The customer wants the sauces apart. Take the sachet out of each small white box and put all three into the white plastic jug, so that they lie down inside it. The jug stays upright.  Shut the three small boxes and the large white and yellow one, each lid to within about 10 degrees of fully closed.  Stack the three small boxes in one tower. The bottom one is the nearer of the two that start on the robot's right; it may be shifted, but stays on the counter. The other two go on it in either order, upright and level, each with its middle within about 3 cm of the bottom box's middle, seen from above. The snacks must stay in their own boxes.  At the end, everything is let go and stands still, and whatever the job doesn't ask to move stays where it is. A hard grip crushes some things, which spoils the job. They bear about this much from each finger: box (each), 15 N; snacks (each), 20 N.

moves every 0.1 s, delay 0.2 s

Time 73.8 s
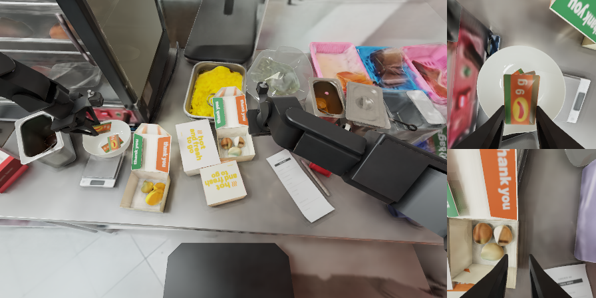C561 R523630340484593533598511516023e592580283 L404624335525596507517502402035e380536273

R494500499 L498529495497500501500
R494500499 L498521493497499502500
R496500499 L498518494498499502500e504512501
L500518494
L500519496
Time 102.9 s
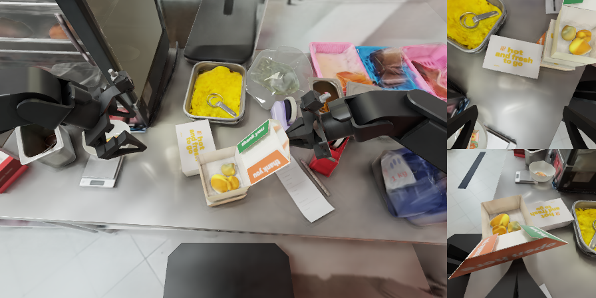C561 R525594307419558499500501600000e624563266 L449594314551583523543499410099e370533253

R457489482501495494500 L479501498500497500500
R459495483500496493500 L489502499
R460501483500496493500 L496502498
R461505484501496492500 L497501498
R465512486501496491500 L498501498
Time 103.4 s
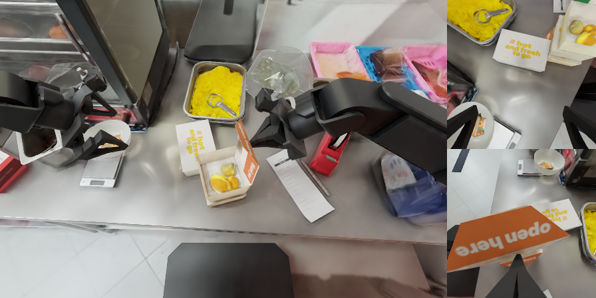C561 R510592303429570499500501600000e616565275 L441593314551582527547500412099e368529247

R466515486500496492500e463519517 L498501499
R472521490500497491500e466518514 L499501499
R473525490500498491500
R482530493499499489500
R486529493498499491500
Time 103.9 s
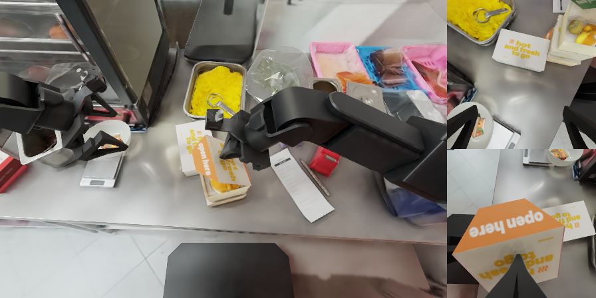C561 R497598299442581500497498600000e601572284 L441593314551582527547500412099e368529247

R491528496499499492500
R493527496498499492500e486501508
R495519495498499495500e491499507
R496509497
R497503499
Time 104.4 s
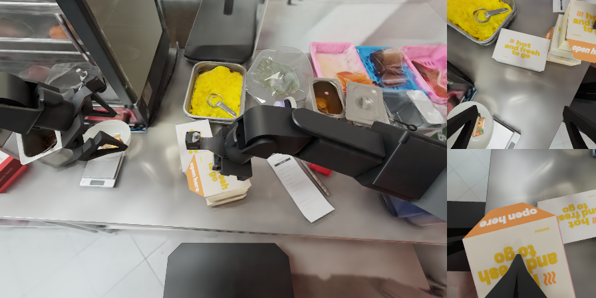C561 R493611297454589498497500600000e593574287 L441593314551582527547500412099e368529247

R497503499
R502489501
R508475502500500500500
R511464505
R509472504e512477510
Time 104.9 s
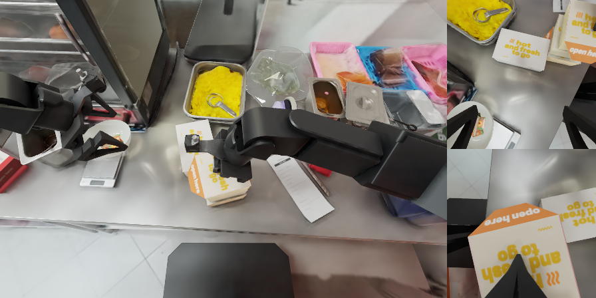C561 R494610297456590497497502600000e593573288 L441593314551582527547500412099e368529247

R518481510502504501540e521474506
R529485508501504500540
R536488508501505501540
R536487511501506501540
R534485512500506502540e533478486
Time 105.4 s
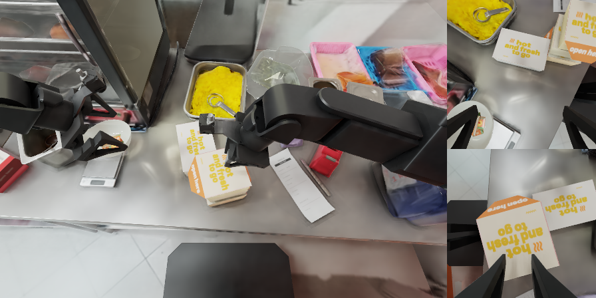C561 R502600300455589500501501600036e602564289 L441593314551582527547500412099e368529247

R533485512501505502540e531477486
R523489510502503500527
R518490507501503501513
R516489505500503502500
R520489508501504502500
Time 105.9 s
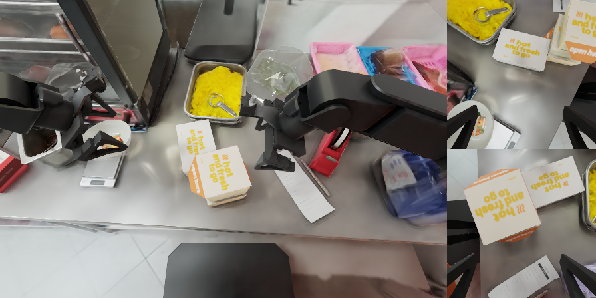C561 R517596305454589504510501600098e615556283 L441593314551582527547500412099e368529247

R515492507501503501500
R511493505
R509492504501502501500
R511492507501503501500
R510493505
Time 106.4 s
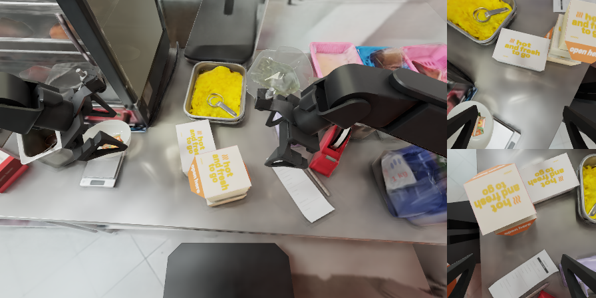C561 R523594307452588505513502599099e620553279 L441593314551582527547500412099e368529247

R508493504501502501500
R509493506501503501500
R509493505
R507494503
R504495503
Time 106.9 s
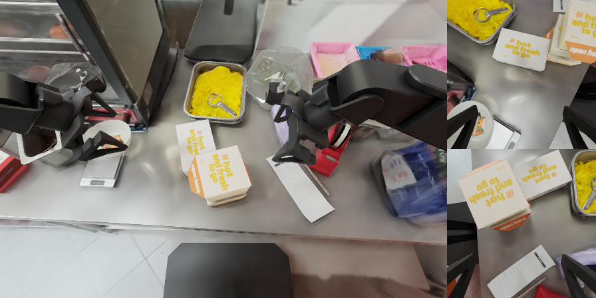C561 R527593308452587507516501599099e623551277 L441593314551582527547500412099e368529247

R503495503
R502495503
R502495503
R502495503
R502495503
R502497502
R500499501
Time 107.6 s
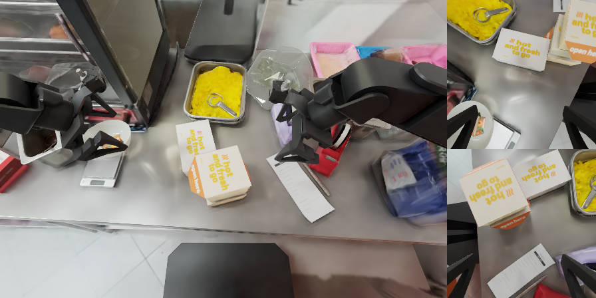C561 R528592309452587507516501599099e624550276 L441593314551582527547500412099e368529247

R500499500
hold
hold
hold
hold
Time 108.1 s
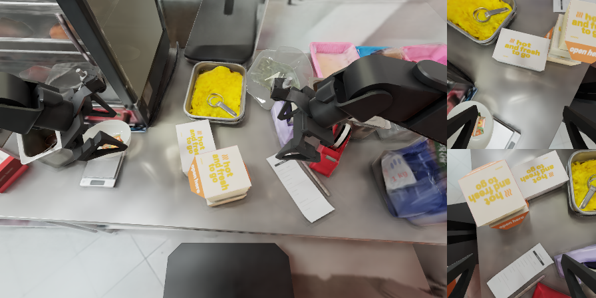C561 R528591309451587507517501599099e624550276 L441593314551582527547500412099e368529247

hold
hold
hold
hold
hold
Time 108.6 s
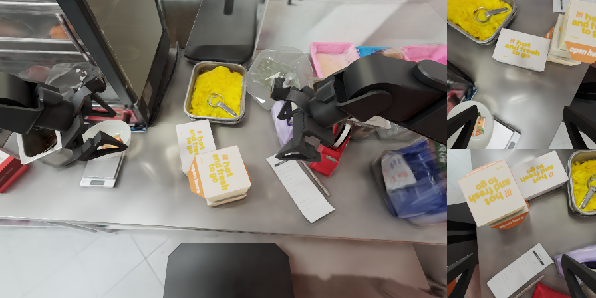C561 R528591309451587507517501599099e624550276 L441593314551582527547500412099e368529247

hold
hold
hold
hold
hold
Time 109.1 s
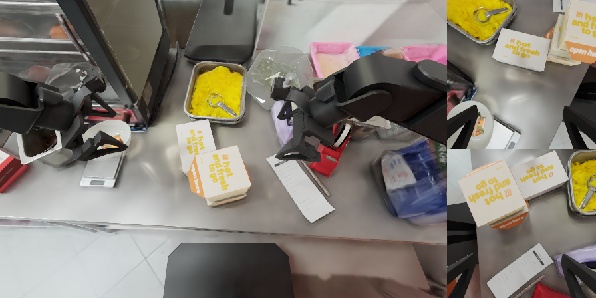C561 R528591309451587507517501599099e624550276 L441593314551582527547500412099e368529247

done
